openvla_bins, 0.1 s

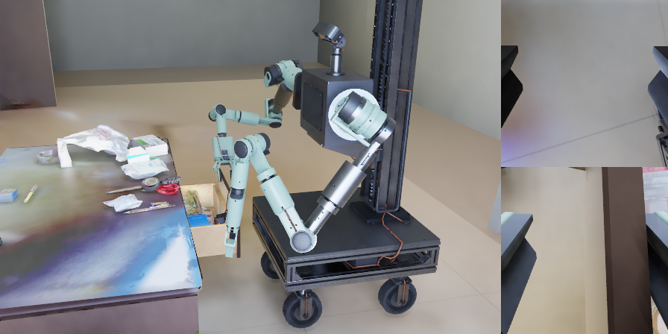R -111 55 2320, 9 98 -20, -98 5 -20, 45. L -61 249 1563, -12 91 40, 9 -40 91, 58. Base. Head 0 52. Camera 1241, 0 -94 -34

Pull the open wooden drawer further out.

135 128 129 128 128 128 153 125 124 145 131 137 136 204 128 128 128 128 128
